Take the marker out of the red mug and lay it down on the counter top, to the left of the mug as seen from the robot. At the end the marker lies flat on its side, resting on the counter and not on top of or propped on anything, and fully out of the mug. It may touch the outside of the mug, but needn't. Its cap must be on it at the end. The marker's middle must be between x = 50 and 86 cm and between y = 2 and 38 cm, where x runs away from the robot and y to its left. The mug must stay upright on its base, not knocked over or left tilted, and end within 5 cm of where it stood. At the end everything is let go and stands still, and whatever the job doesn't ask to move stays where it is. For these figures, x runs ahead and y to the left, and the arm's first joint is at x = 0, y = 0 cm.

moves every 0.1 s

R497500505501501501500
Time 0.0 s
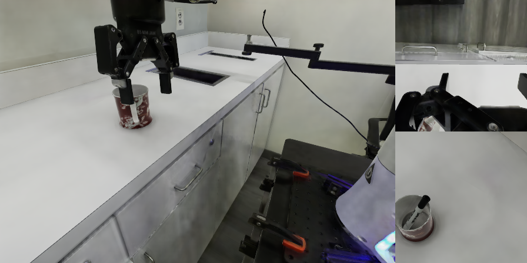C533 R479537327503598479449484415088e583426309

R494500510503501502500
R486499523507503506489
R480498536511505509489
R484499533510505507492
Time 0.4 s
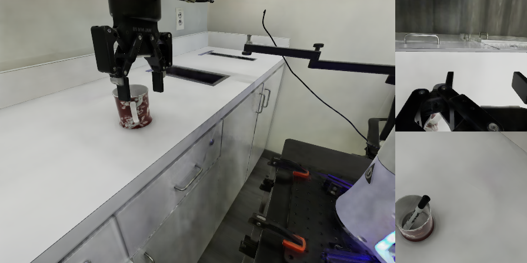C533 R475536333497599485449485416077e583426309

R484499536511506507492
R482498539512506508492
R481498539512506509491
R480498541512506509491
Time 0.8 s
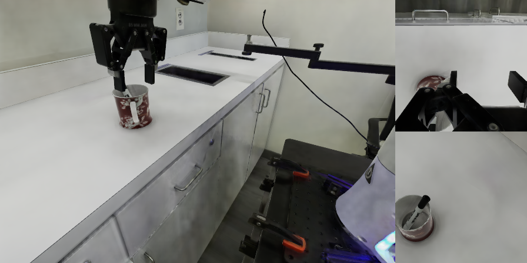C533 R469535343488599495445490417069e582426310

R479497543513506510491
R481498540512506509491
R480498541512506509490
R479499542513507510492
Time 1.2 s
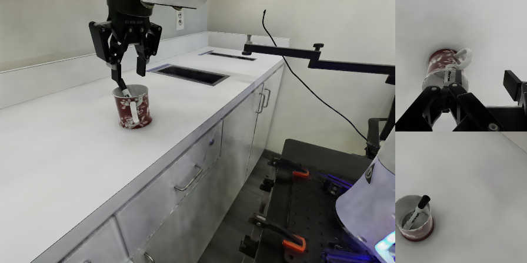C533 R463534354478597508442494419054e580426311

R480499539512506509493
R479501540512506509495
R478502540512506510494
R478502538511506509500
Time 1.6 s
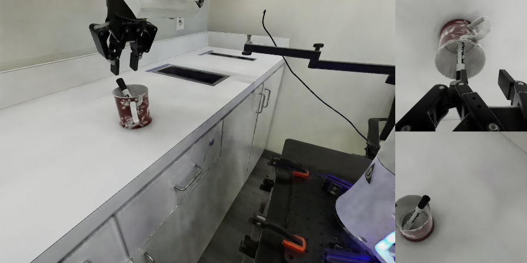C533 R457533366470593522438498422045e577426314

R479504534509505508500
R481505529507504506500
R481504525506503505500
R483503522505503505500
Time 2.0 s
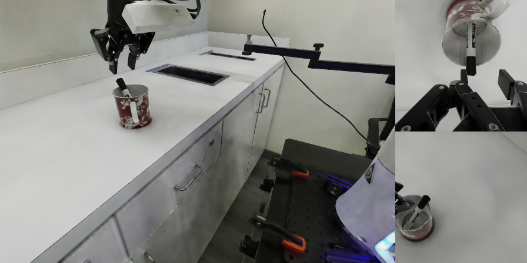C533 R454535373466589529435500424045e573427316

R485502519504502504500
R487501516503502503500
R489501515502502502500
R490501514
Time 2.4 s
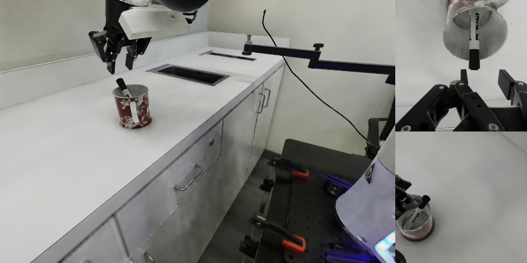C533 R451536377464588532434500425045e570428319

R490502514
R490503514
R492502512
R493501510
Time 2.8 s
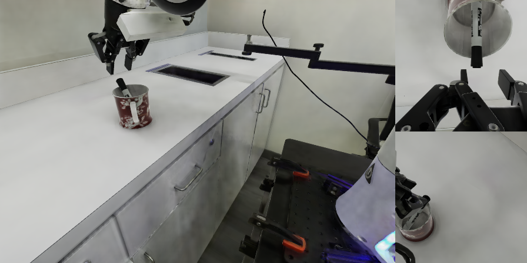C533 R449537379464588532433500425045e568429320

R494500508
R495499507
R496498507
R496498506
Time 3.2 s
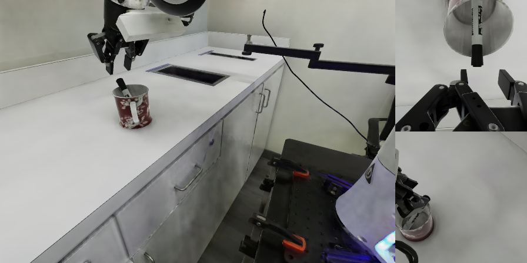C533 R449537379464587532433500425045e567429321

R497499506
R498500504
R499500502
hold
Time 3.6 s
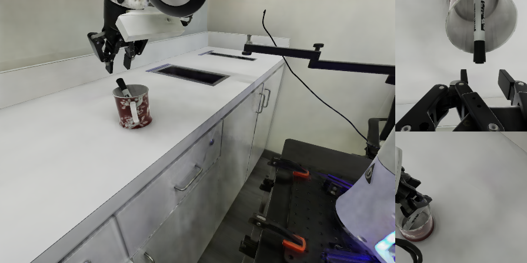C533 R448537381463587533433500426045e567429321

hold
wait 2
R500506499
R500512500
R499516501
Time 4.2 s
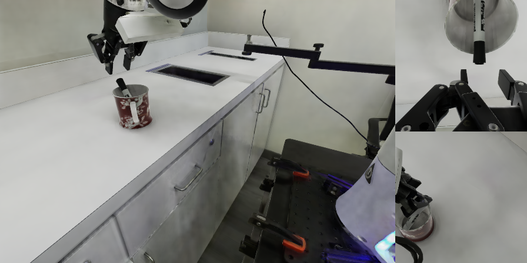C533 R448538381463587533433500426045e566430322

R499518501
R499516501
R499513501
R499511501500501500500
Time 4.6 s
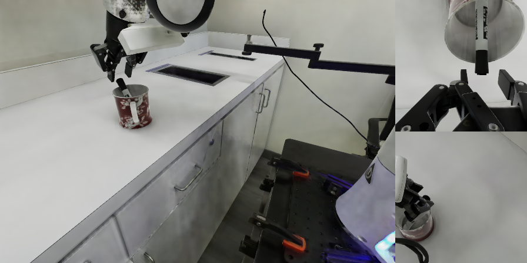C533 R448543381463587533433500426045e564431323

R498510501
R498509501
R497507500
R497504499
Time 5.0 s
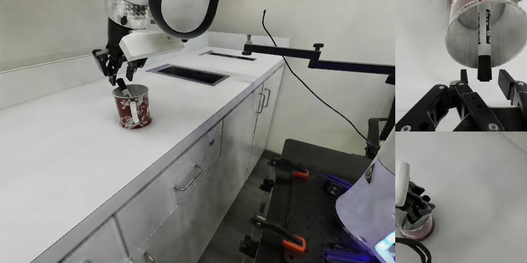C533 R448545382464587533433500426045e562432324

R497502499
R498500498
R498500498
hold
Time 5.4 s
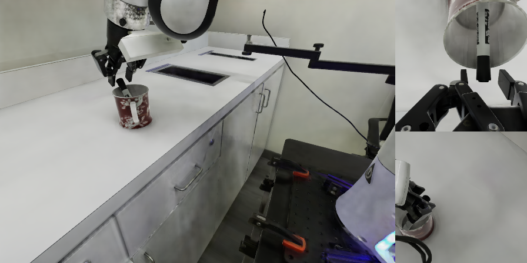C533 R447546382464587533433500426045e562432325

hold
hold
hold
R501500501500500500460
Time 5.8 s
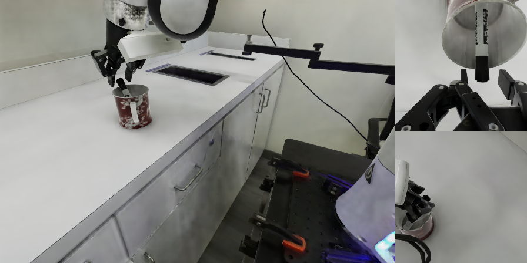C533 R447546381464587533433500426044e562432325

R501500501500500500460
R500500500500500500460
R500500500500500500468
R500500500500500500478
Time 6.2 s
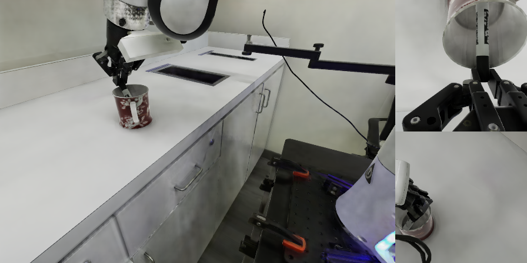C533 R447546381464587533432500426018e562432325

R500500500500500500482
R500500500500500500482
R500500500500500500482
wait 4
R500495500
R499490501
R498475502
R498462503
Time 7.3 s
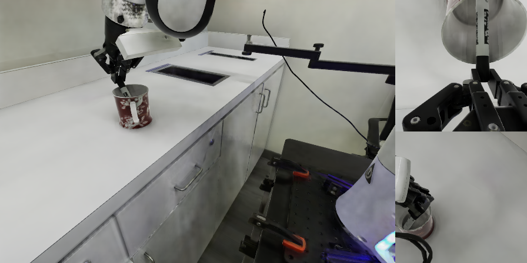C533 R446543382462586534432499426018e562432324

R499446502
R502436502
R506438500
R508444498499499497490
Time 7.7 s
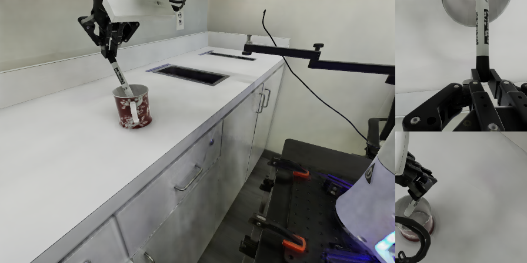C533 R443526384461585535432499427018e567429321

R510464496499499497490
R510482495499499497490
R510495494498499497490
R509501494498499496490
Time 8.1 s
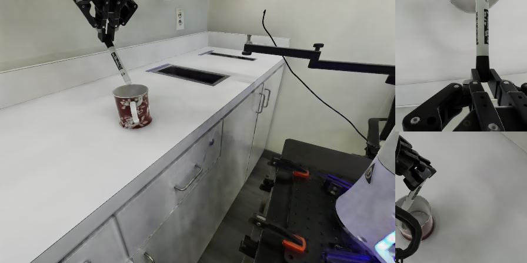C533 R443519384461585536432499427018e570428319

R509502495498499496490
R509501495498499497490
R507499496498499498490
R506498497
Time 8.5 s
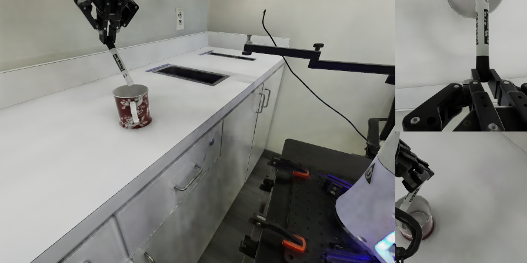C533 R444520384463586534433500426018e570428318

R505498498
R504499499
R503500499
R502501499
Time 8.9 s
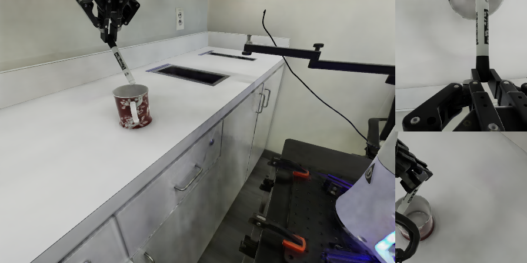C533 R445519383463587533433500426018e571428318

hold
hold
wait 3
R496500494
R492500489
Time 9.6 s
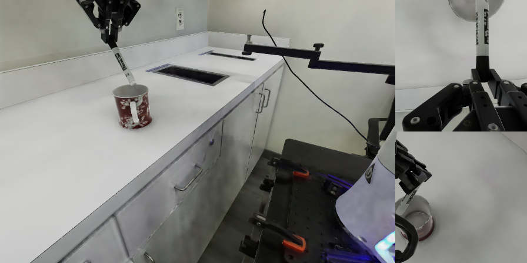C533 R445520383463587533433500426018e572428318

R485501476
R480502466
R479502465
R477505464
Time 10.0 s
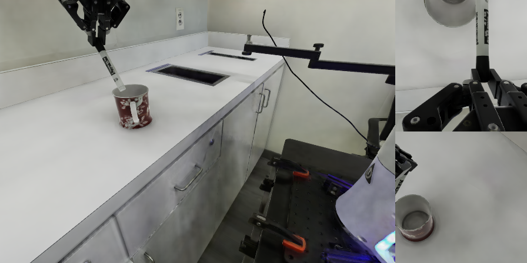C533 R441520372462587532434498425018e571428316

R476507465
R473508464
R476507475
R474512476
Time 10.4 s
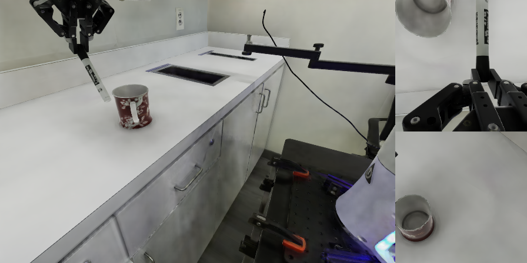C533 R437522361462587532434498425018e569428315

R473516476
R470520472
R473517478
R474522480
